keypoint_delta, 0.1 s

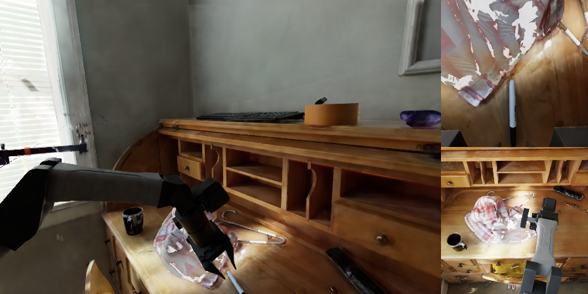R 7 393 472, 36 88 30, 81 -46 37, 31. Camera 467, -1 18 98, 100 3 0

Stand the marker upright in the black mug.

R499503503504497501497502497
